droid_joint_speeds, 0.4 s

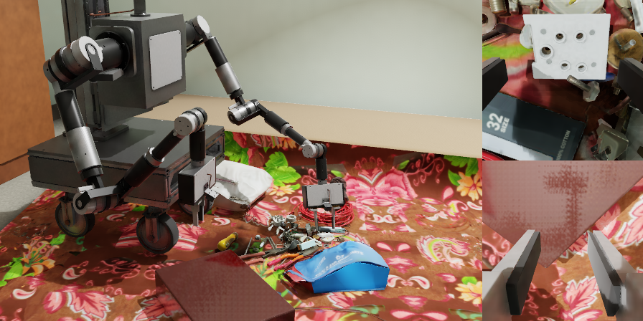R joints 120 -73 -84 -104 18 136 -2, 388 -423 316, -3 1 -100, 1 -100 -1, 27. L joints -121 -94 126 -44 -28 55 35, 635 191 39, 18 -30 -94, -85 -53 1, 59. Camera 944 -1618 967, -32 88 -34, 94 34 0

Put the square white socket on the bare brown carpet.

[0.00, 0.00, 0.00, 0.00, 0.01, 0.00, 0.00, 0.68, -0.03, -0.02, -0.02, 0.07, -0.04, -0.01, 0.04, 0.30]
